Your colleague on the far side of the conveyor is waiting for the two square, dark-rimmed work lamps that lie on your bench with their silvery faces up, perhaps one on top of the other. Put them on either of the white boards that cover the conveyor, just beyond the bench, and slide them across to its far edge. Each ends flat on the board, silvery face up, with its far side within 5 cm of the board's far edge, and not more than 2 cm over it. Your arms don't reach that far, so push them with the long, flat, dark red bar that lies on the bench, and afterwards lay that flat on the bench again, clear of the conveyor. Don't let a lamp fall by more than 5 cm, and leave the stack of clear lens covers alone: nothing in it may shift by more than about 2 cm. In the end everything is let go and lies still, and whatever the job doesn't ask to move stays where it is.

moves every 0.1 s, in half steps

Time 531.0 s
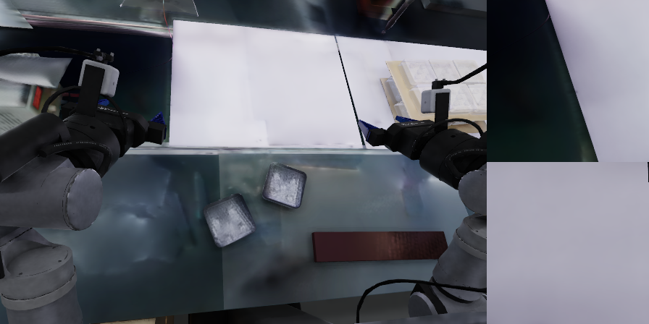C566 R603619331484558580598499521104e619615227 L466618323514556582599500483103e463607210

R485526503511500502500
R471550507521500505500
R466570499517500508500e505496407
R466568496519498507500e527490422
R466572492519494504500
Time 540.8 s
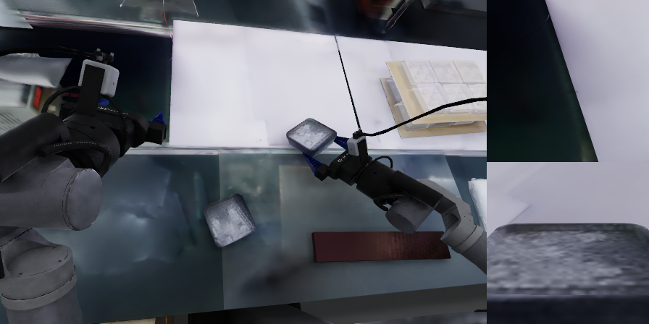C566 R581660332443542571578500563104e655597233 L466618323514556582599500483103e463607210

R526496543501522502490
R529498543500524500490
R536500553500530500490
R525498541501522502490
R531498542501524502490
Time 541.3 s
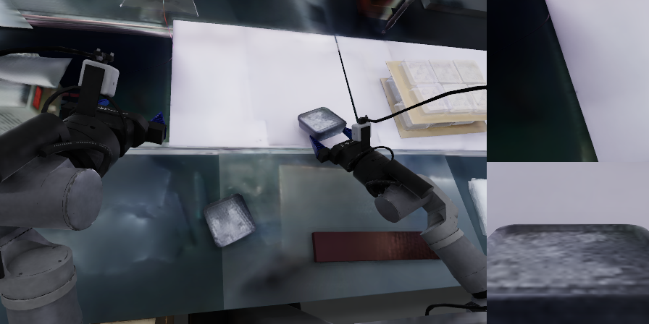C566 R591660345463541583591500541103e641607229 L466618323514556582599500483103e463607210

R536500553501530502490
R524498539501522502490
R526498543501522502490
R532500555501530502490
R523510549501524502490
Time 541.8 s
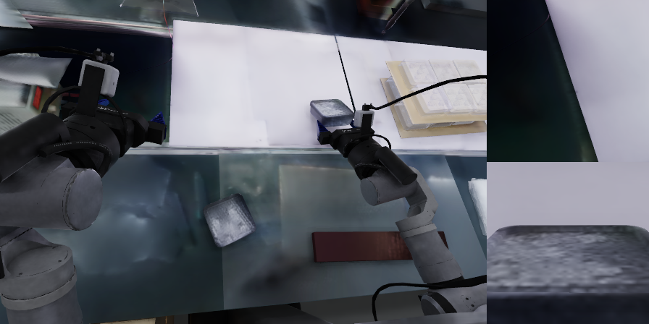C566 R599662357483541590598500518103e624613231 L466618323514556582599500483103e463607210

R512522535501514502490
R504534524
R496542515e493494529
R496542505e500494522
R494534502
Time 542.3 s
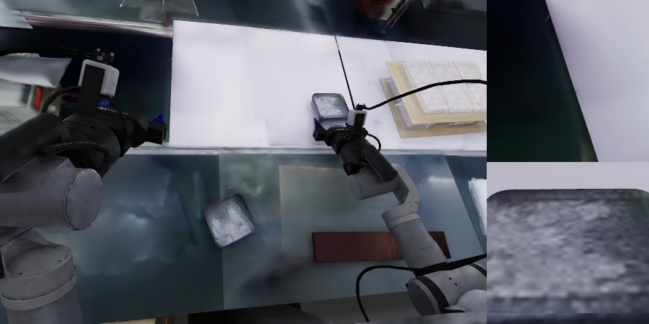C566 R601670361488540591599500513103e619613237 L466618323514556582599500483103e463607210

R494524502
R494520499
R494510499500498500514
R495510496
R495508496
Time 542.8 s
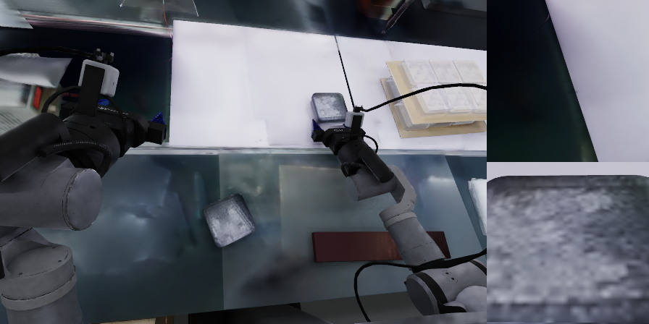C566 R601672362487539591599500514103e618613239 L466618323514556582599500483103e463607210

R495508496
R495510496
R497510485
R499510474
R501508466
R502506463
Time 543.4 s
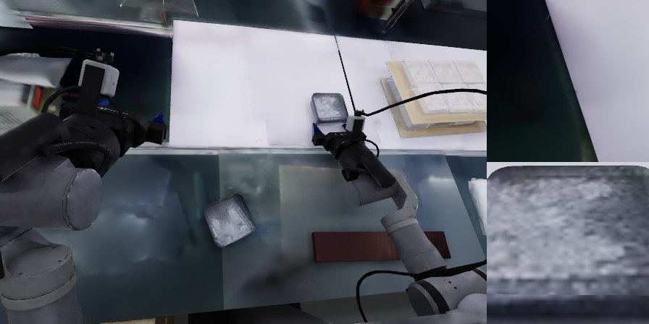C566 R601672358487540591599500514103e620614234 L466618323514556582599500483103e463607210

R504498452
R505490446
R503488457
R499466460
R502446453
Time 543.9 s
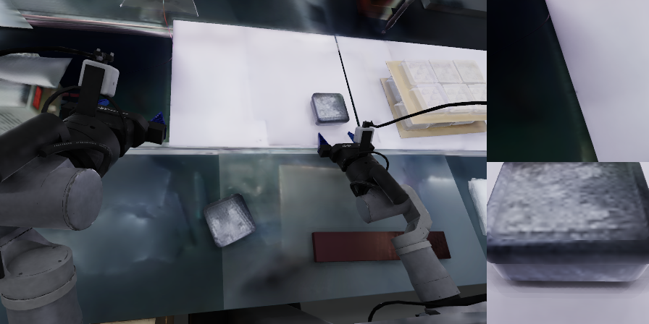C566 R603668348487541590599500514103e623615223 L466618323514556582599500483103e463607210

R499464469e528494467
R495490489e517496493
R495504496
R496502498
R496504498
R496504498
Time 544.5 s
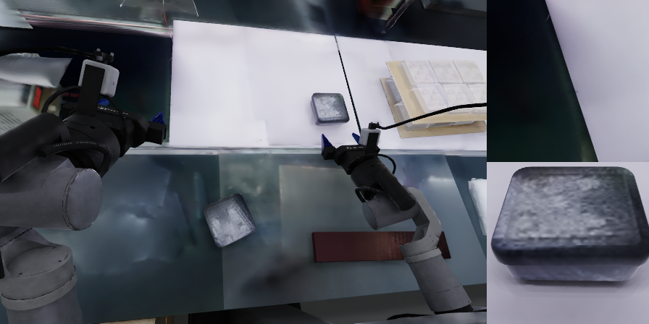C566 R603663344487540591599500514103e626614218 L466618323514556582599500483103e463607210

hold
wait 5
R483496485498486501500
R464492468497470499500
R460488462499464498500
R456490462499464498500
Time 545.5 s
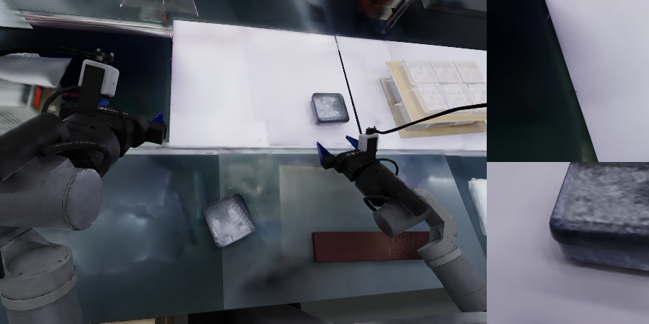C566 R596663337469542585594501534103e641608220 L466618323514556582599500483103e463607210

R456490462499462498500
R455486465500462500500
R457486464499464498500
R456486462499464498500
R456486462500462500500
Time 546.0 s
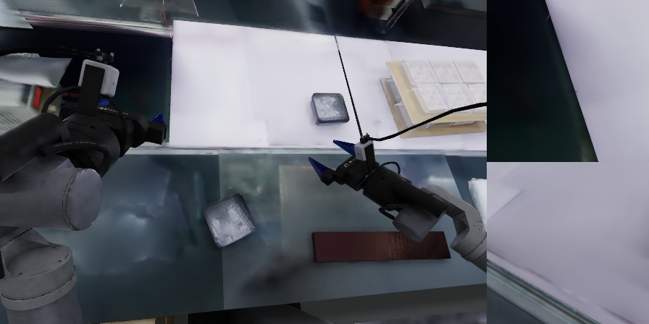C566 R586660328446544571580501560103e658595230 L466618323514556582599500483103e463607210

R458488463501462497500
R459492465501464497500
R458490463499464498500
R460494462499464498500
R459494465501464497500
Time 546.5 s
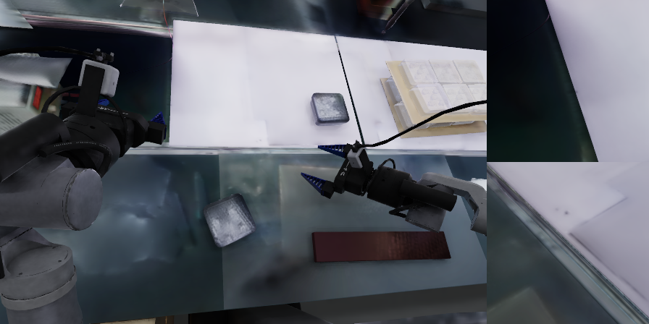C566 R574658317424545547553501585103e663579249 L466618323514556582599500483103e463607210

R461498464501464497500
R462498465502464499500
R464502464502464499500
R458504463500462500500
R458504463500462500500
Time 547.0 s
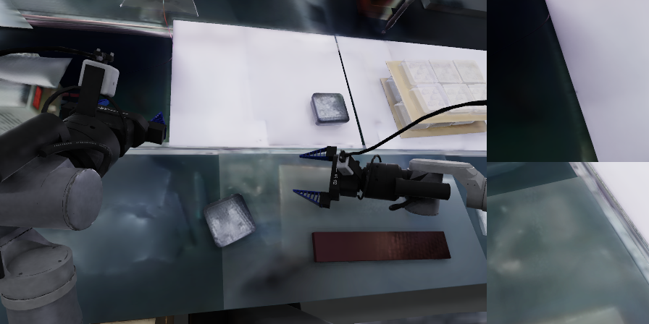C566 R563659306413545519521501598103e656572264 L466618323514556582599500483103e463607210

R462506465502464499500
R461506464502466499500
R459504465500464500500
R459504465500464500500
R462506465503464501500
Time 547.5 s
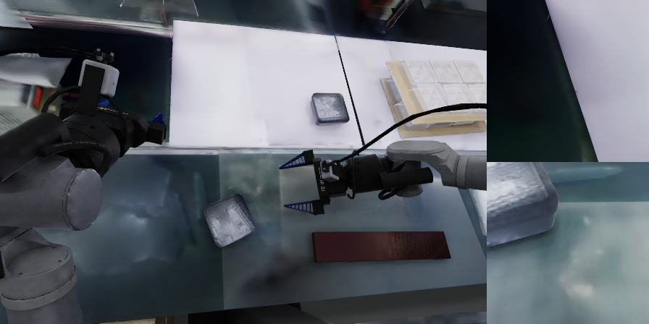C566 R554660297411545492492501600103e645571274 L466618323514556582599500483103e463607210

R478502481501480502500
R481502486500484500500
R478504478500478500500e473516506
R472500476500476500500e472520505
R483498492501490502500
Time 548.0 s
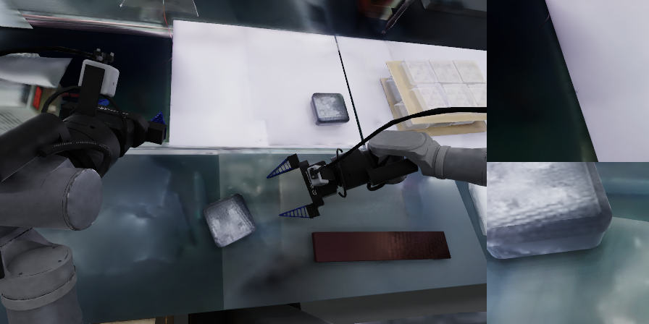C566 R547661290415546473470501595103e636574277 L466618323514556582599500483103e463607210

R486498493501492502500
R488502486500488500500
R487500487500488500500
R488498493500492500500
R490500492500492500500
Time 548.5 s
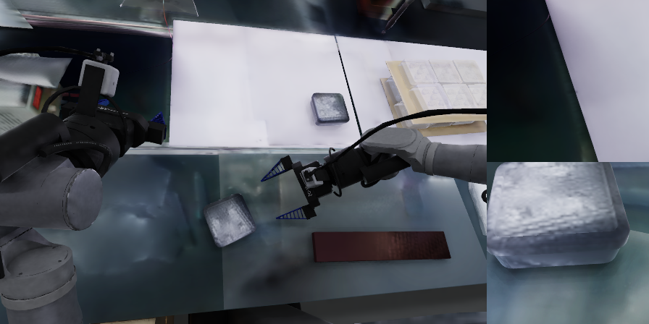C566 R545662288418546466463501593103e632576278 L466618323514556582599500483103e463607210

R490500492501490502500e491514497
R490500492501492502500e492516496
R488496493499496503500
R494496494
R497498499
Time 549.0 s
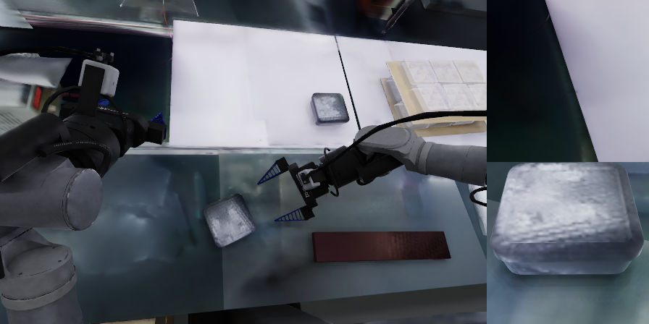C566 R543662286419545462458500591103e630577278 L466618323514556582599500483103e463607210

hold
R496498498
R496496498
hold
hold
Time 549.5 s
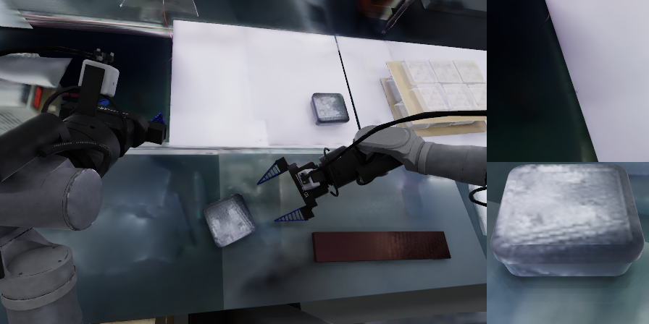C566 R543662286419545462458500591103e630578278 L466618323514556582599500483103e463607210

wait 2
R484522491498500504500
R469546482496500508500
R471548478494502506500
R479536490
R481526493
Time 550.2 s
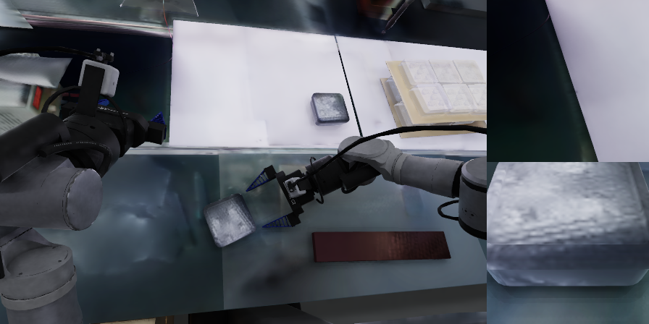C566 R536670283418541461458500591103e621587275 L466618323514556582599500483103e463607210

R481520489
R478512488
R475506488
R473504485
R470502484
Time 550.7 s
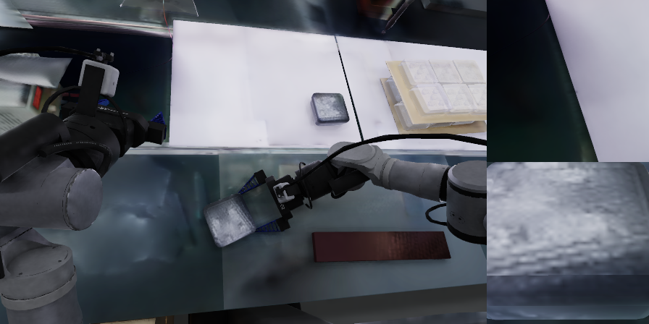C566 R530673280417541462458500591103e617589274 L466618323514556582599500483103e463607210

R470502484
R470500484
R471500486
R471500486
R481500489
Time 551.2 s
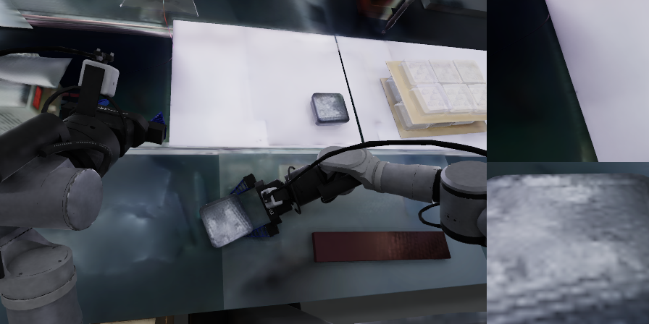C566 R523673277417541462458500591104e614590273 L466618323514556582599500483103e463607210

R492498491
R498500497498500501460
R499500498498500501460
R500500500500500500460
hold
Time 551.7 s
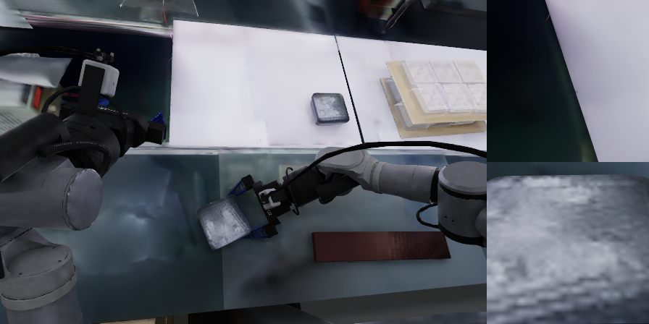C566 R522673276417541461458500591104e614590274 L466618323514556582599500483103e463607210

hold
R502490499
R502478499
R498462501
R497454502
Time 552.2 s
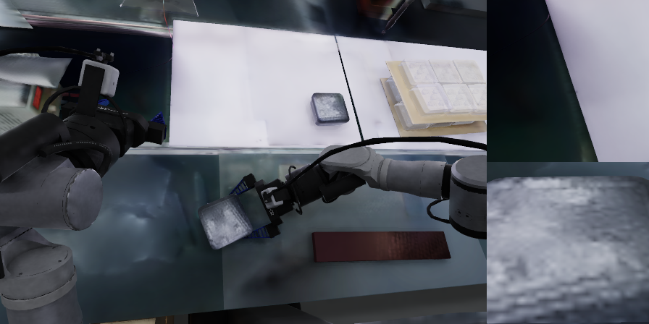C566 R522668276417541462458501591104e617587276 L466618323514556582599500483103e463607210

R498448501
R497446499e531470513
R497466499e519484507
R494484502
R497496502
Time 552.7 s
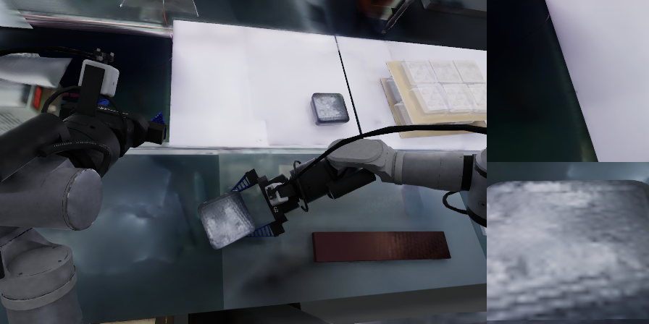C566 R522660276417541461458501591104e622582278 L466618323514556582599500483103e463607210

hold
hold
hold
hold
hold
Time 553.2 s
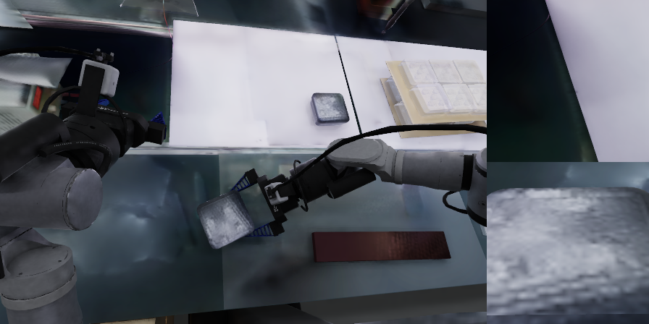C566 R522660276417541461458501591104e622581278 L466618323514556582599500483103e463607210

hold
hold
hold
hold
hold
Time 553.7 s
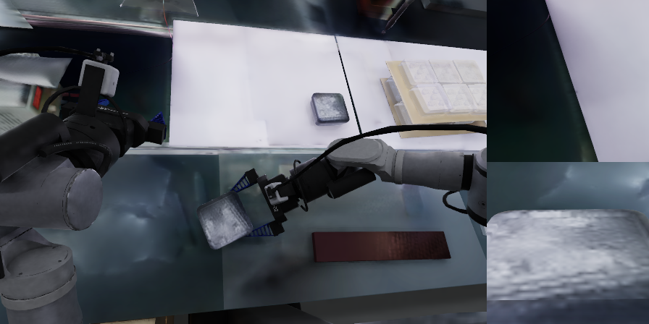C566 R522660276417541461458501591104e623581278 L466618323514556582599500483103e463607210

hold
R514500524500516500490
R528500549500530500490
R538502556498536501490
R532498551498536501490
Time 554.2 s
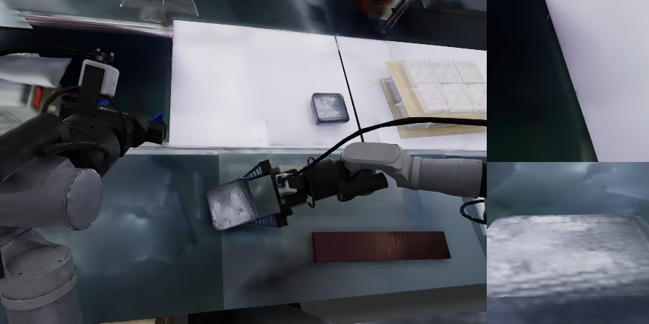C566 R528660286411541480478500598104e632582275 L466618323514556582599500483103e463607210

R532498551498536501490
R530498552498534501490
R533500553500536500490
R534498554500536500490
R533498553498536501490
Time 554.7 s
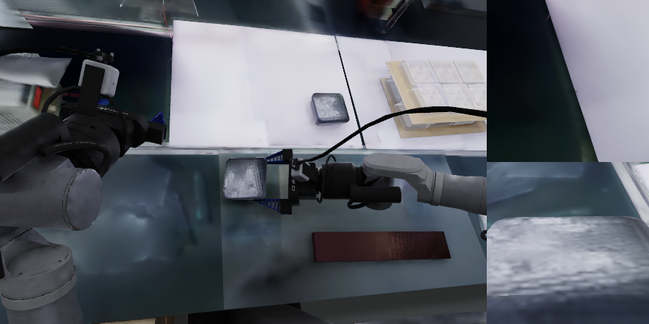C566 R536660302410541511512500599104e643584267 L466618323514556582599500483103e463607210

R531498554498536501490
R533500553498536501490
R536500553500534500490
R536500553500534500490
R536500553501536502490
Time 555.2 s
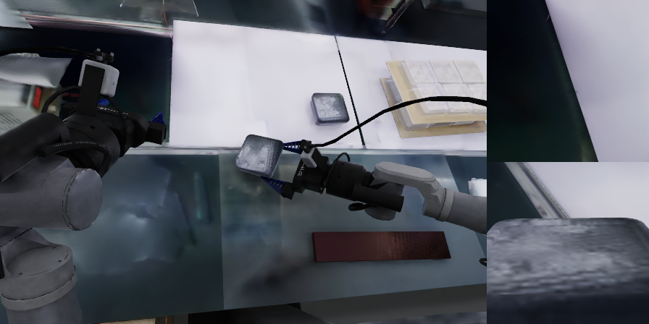C566 R546660317418541540543500590103e648589258 L466618323514556582599500483103e463607210

R535500551499536503490
R532500548498536501490
R533500553500536500490
R531500549501536502490
R535500551501536502490
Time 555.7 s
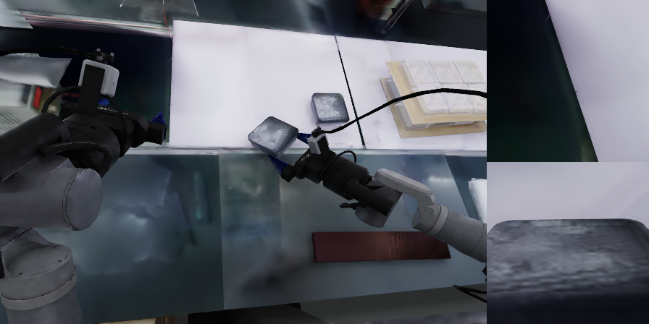C566 R554660329434541562569500573103e646598248 L466618323514556582599500483103e463607210

R536500550501536502490
R537500552500536500490
R536504550498536501490
R533504550501534502490
R531510546500530500490
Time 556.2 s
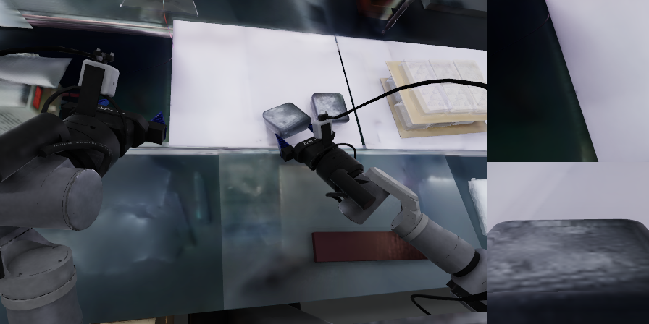C566 R564661344459541582589500545103e635607241 L466618323514556582599500483103e463607210

R522524533500520500490
R511530524500512500490e454520490
R502540513
R501544509
R504544502
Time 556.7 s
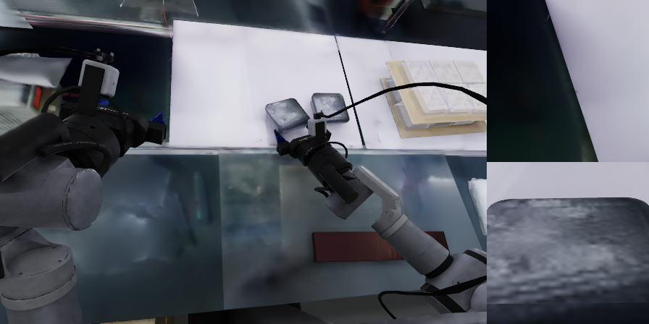C566 R565667349465540585592501538103e625611240 L466618323514556582599500483103e463607210

R503534501
R500526500
R502522499
R502512499500500500514
R502510496
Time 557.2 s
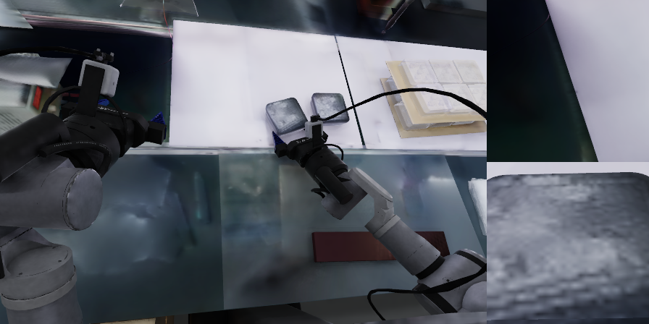C566 R565672350465540585593501538103e621612239 L466618323514556582599500483103e463607210

R501510494
R501508494
R501508494
R506508484
R509508474
R513506469
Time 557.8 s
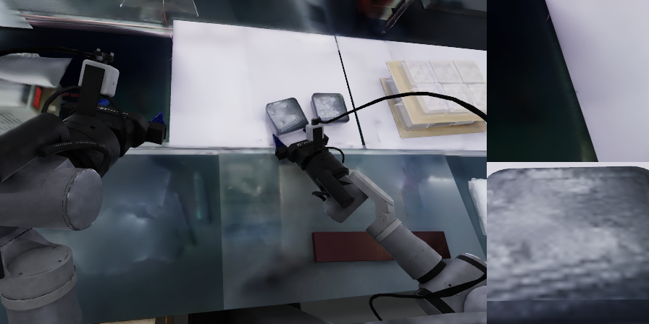C566 R565672348465540585593501538103e621613237 L466618323514556582599500483103e463607210

R517506467
R520496455
R521488452
R513486462e535494474
R513466462
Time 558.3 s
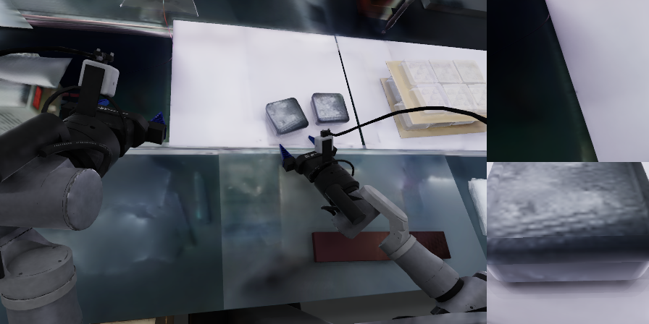C566 R570670339466540585593501537103e629612229 L466618323514556582599500483103e463607210

R516446453
R506462469
R498488489
hold
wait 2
R517492474498488497500 L507492503502506499500
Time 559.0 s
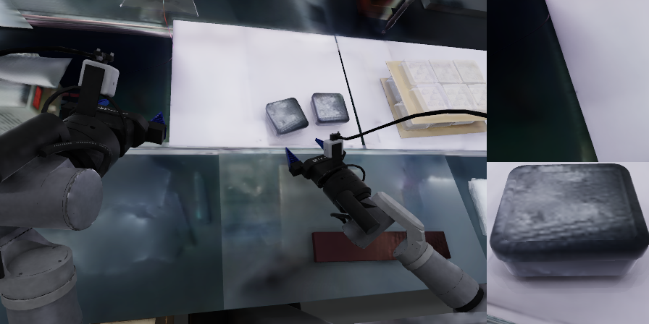C566 R572663332464541584592501539103e638609226 L466618323515555582598500482103e463607210

R531484450496476498500 L513486506504510499500
R533482452498476497500 L509484506506508498500
R529480449496476498500 L512486507506510498500
R531478446497474499500 L510484508504512499500
R533482452499478498500 L509486506504510499500
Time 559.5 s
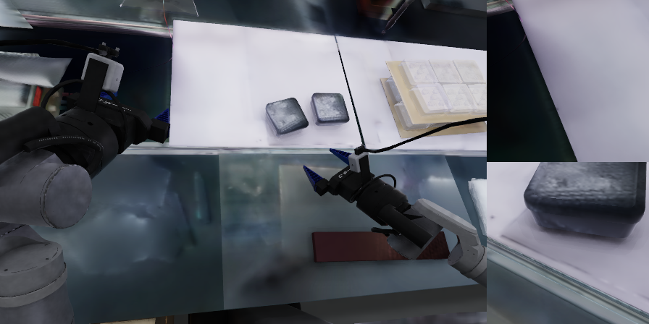C566 R581659320449544574582500557103e658596226 L470615324524552582596500473103e462606211

R530484448496476498500 L509486506504508499500
R533480444496474498500 L513484506506510498500
R533484452498476497500 L511484505506510498500
R531486450496476498500 L509486506503510498500
R536484447498474497500 L512484507504512499500
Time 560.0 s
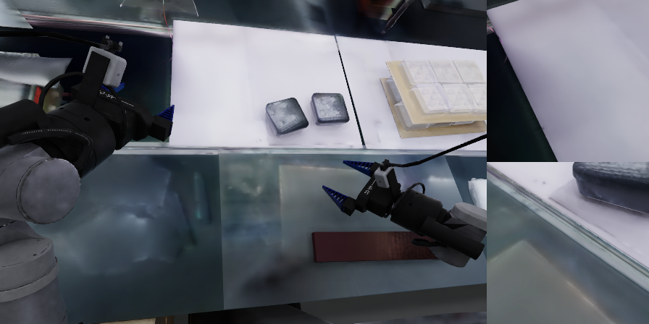C566 R589654307435547560568500574103e671578226 L473611325532548582593500464103e460605212

R534486451498478497500 L510484508504510499500
R534488451498478497500 L510484508505510497500
R536488447498474497500 L512482507505510497500
R536492454498478494500 L509486506503508498500
R536494454498476494500 L512486507506510498500
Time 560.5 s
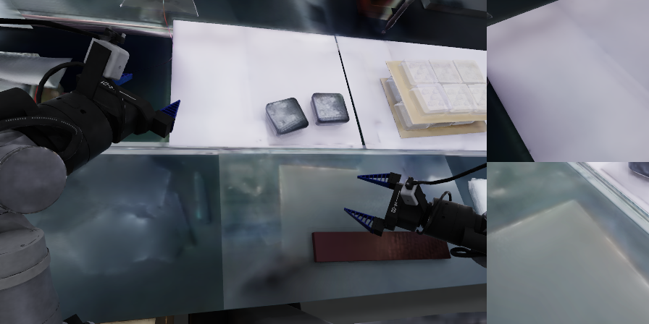C566 R599650292424550541548501588103e676563225 L477606327542543580589500454103e458603215

R538494446498472497500 L512484507506512498500
R538500453498478497500 L509486506503510498500
R536500454499478496500 L509486506503510498500
R541498446499474496500 L513484506505512497500
R538500456499478496500 L512484507505508497500
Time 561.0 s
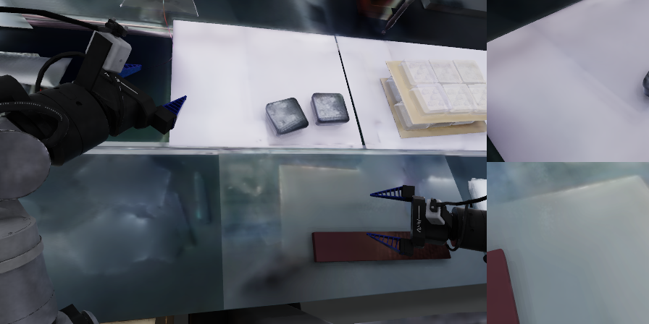C566 R608650278418553522526501596103e678555226 L481602328551538577583500445103e457602218

R536502454499478496500 L510486508503508498500
R538500448499476496500 L512484507503512498500
R536502454498480494500e501478509 L511486505503510498500
R521502474498488497500 L507494503
R514500481499490498500 L506496501502504499500
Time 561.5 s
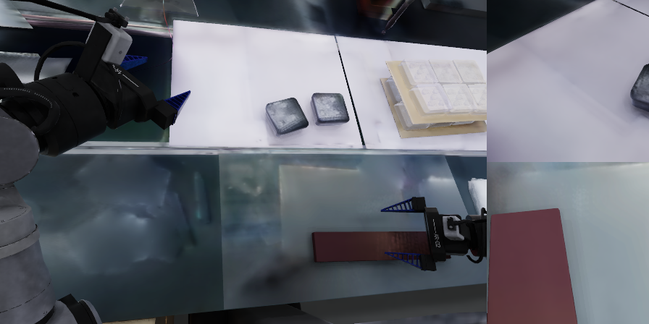C566 R615650269417556508511501599103e678550227 L483599329557535574579500439103e456601221

R516498477501488497500 L507494503502506499500
R519498478501488497500 L505494504502506499500
R515500480499490498500 L505494504
R512502485500494500500 L504496502501502497500
R509500489502494499500 L504496499
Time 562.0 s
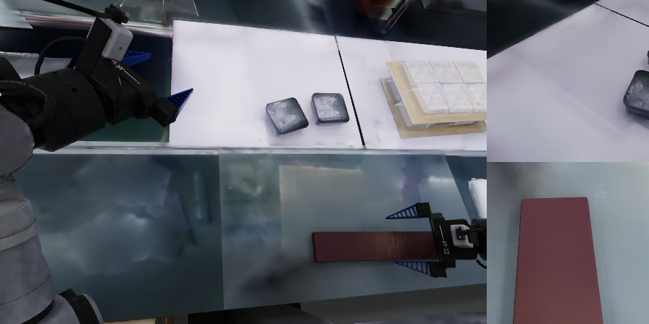C566 R619649263418557501501500600103e678549227 L485598330560533573577500436103e456601223

R508500490 L503498501500504500500
R508500490499494498500 L504498502
R508500487499494498500 L501498502
R509500492502494499500 L503498501502502499500
R506500494
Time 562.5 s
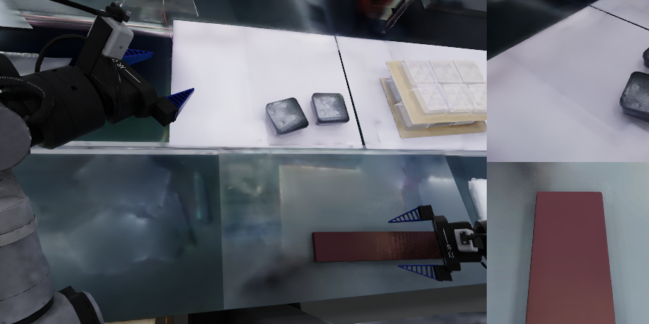C566 R621649261418557498497500600103e678549227 L485597330562533571575500434103e456600224

R502500496
hold
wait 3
R514526500
R527554504499500498500
R523550506
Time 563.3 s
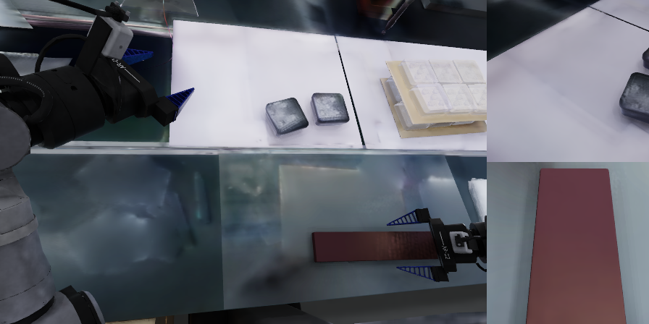C566 R623655260419558496496501600103e678554227 L485597330562532571575500434103e456601224

R523548509499502496500
R528558505
R518542505
R511534505501500497500
R509538506
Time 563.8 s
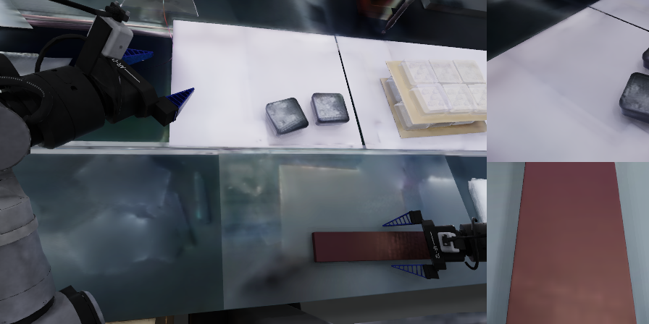C566 R629667261420560497497501600103e675565227 L485597330562532571575500434103e456601224

R504540502
R502536503
R499520503
R498506504
R497500502502500499460
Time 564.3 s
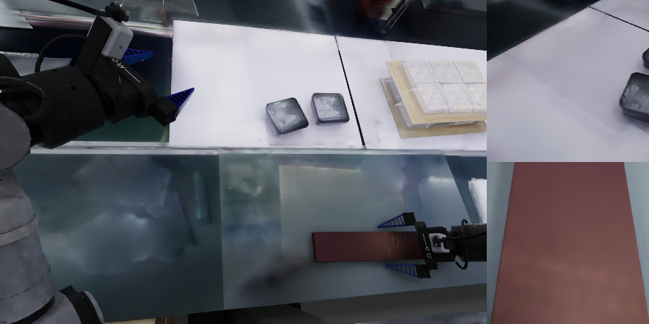C566 R629673261420560497497501600096e673571228 L485597330562532571575500434103e456601224

R498500501500500500460
R500500500500500500460
R501500502500500500460
R501500502500500500460
R501500502500500500460
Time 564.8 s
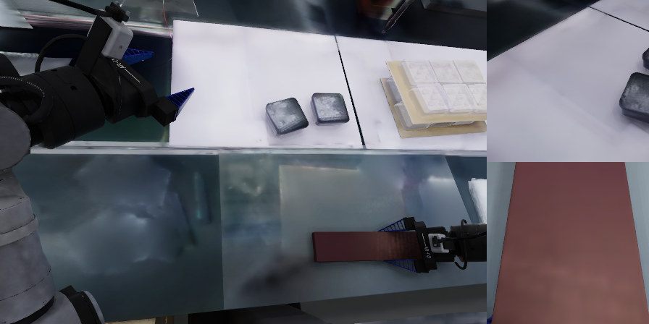C566 R629673261420560497497501600077e673571228 L485597330562532571575500434103e456601224

R501486502
R501470502
R498458501
R491456504
R491472504
